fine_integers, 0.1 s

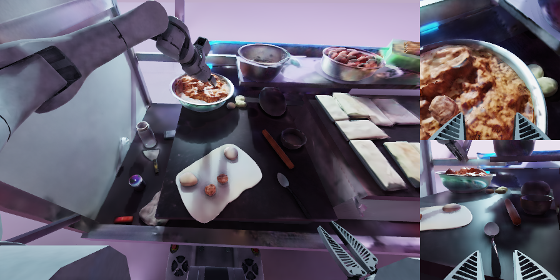R 153 -326 57, 92 33 -22, 34 -94 0, 35. L 744 52 188, 62 -27 -74, -47 -88 -7, 55. Base. Head 0 50. Camera 51 23 580, 64 2 -77, 3 -100 0
15261,-32607,5669,-22703,-3989,-18103,3495,74356,5167,18791,27407,-7271,10828,5515,0,0,0,0,8777

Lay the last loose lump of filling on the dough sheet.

15252,-32607,5680,-22691,-3991,-18119,3614,77633,8349,18443,27866,-5471,10927,5578,-1,1,4,0,8780
